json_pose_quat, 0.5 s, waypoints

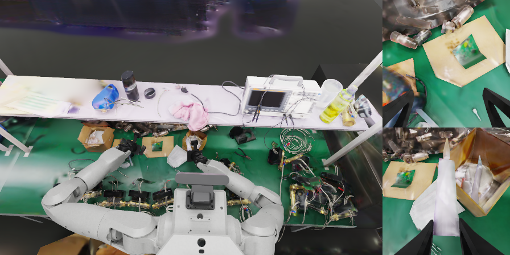R 557 43 192, 66 32 -68, 27 -94 -18, 33. L 595 405 168, 57 -21 -79, -37 -93 -1, 89. Camera -96 46 1502, 55 0 -84, 4 -100 3
{"right": {"position": [0.557, 0.043, 0.192], "rotation": [0.137, -0.912, -0.094, -0.375], "gripper": 0.033}, "left": {"position": [0.595, 0.405, 0.168], "rotation": [0.055, 0.930, -0.178, 0.318], "gripper": 0.089}}

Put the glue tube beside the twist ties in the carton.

{"right": {"position": [0.624, 0.019, 0.179], "rotation": [0.144, -0.955, -0.022, -0.259], "gripper": 0.000}, "left": {"gripper": 0.090}}
